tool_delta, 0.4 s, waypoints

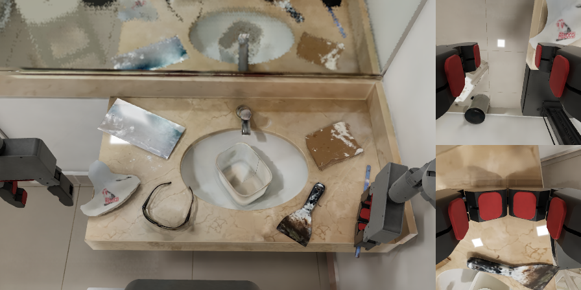R 431 1167 374, 4 100 7, -28 8 -96, 0. L -457 1024 400, -1 100 0, 100 1 -1, 106. Camera 1155, 1 88 48, 100 -1 0

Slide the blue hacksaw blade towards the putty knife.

R500506500500500500501 L500500500500500500500
